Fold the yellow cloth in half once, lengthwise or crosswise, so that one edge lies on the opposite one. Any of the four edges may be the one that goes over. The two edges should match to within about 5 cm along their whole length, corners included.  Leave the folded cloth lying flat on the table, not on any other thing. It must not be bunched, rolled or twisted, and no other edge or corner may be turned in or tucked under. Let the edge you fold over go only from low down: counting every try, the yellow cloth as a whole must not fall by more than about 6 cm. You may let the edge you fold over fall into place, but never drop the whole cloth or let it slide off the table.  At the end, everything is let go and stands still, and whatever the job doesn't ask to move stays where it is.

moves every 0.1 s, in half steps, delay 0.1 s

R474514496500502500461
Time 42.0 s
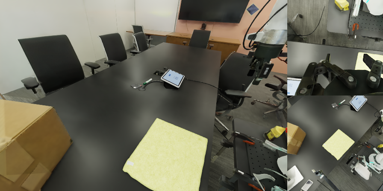C536 R631566373510599497461501408084e695472281

R448530493500502502461
R423542489502504502464
R432538493502504502473
R428542492502506502482
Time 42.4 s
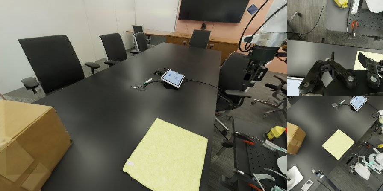C536 R625570371510600498461502408055e693470284

R424546493501508504491
R413550493501508504500
R431540495501506504500
R429544495500506502500
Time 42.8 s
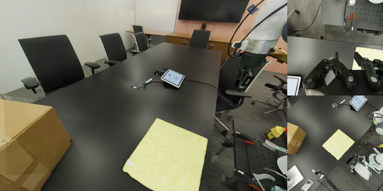C536 R614577369509600498460502408045e687467290

R425548496501508504500
R413552495501508504500
R431542497502508502500
R429546497500508502500
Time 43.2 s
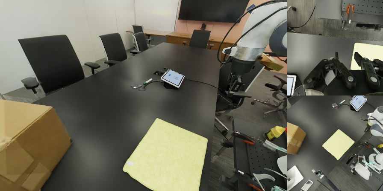C536 R606583368507600498459501409045e681465294

R424548500501508504500
R414554499501508504500
R430542501502506502500
R430548501500508502500
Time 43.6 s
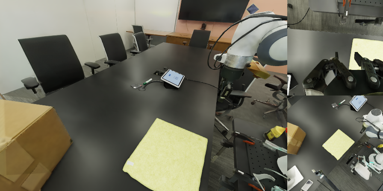C536 R597589366506600498458501409045e673464300

R426552502501508504500
R416560500501508504500
R432548501502508502500
R432554501500508502500
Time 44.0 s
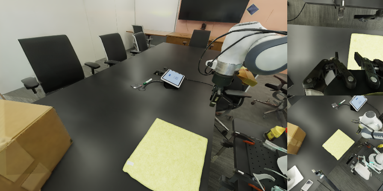C536 R588598364505600499456501410045e662464306

R428558502502508502500
R422568501501508504500
R436554502501506504500
R436562500502506502500
